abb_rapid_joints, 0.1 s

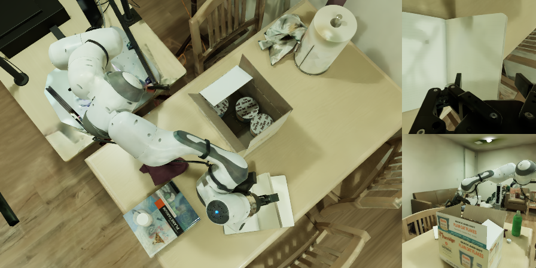R joints -21 55 38 -75 3 138 26, 799 166 150, 22 53 -82, 40 71 57, 87. Camera 737 -87 1401, -22 18 -96, 64 77 0
MoveAbsJ [-21.2,55.1,38.3,-75.3,3.4,137.8,25.9], vmax, fine, tool0;
g_MoveTo 87.4;

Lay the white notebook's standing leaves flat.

MoveAbsJ [-20.9,55.3,37.9,-74.9,3.2,138.3,26.0], vmax, fine, tool0;
g_MoveTo 87.6;
